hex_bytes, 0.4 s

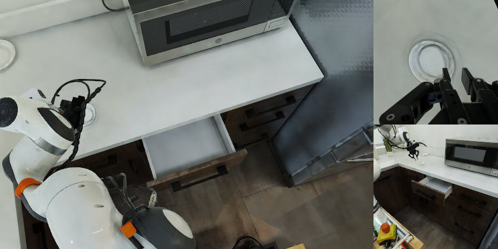R -383 906 381, 6 94 32, -20 33 -92, 24. Camera 982, 0 92 38, 100 0 0

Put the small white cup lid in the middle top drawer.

7FA8027F58097FC807BA7
